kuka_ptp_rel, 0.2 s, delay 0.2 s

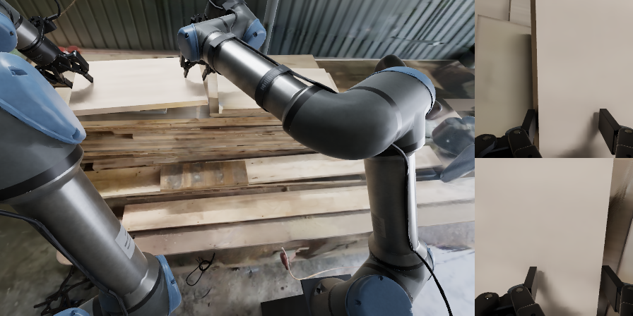R joints -58 -130 -55 -70 105 22, 735 78 333, 8 35 -93, 21 -92 -33, 62. L joints -60 -116 -74 -79 69 20, 696 444 330, 19 -31 -93, 12 -94 33, 62. Camera 25 43 849, 55 -13 -82, -10 -99 9

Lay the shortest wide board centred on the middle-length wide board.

R: PTP_REL {A1 -0.77, A2 0.70, A3 -0.65, A4 -0.27, A5 0.22, A6 -0.79}
R: GRIP(61.6)
L: PTP_REL {A1 -0.88, A2 0.44, A3 -0.17, A4 0.06, A5 0.03, A6 -0.93}
L: GRIP(61.6)
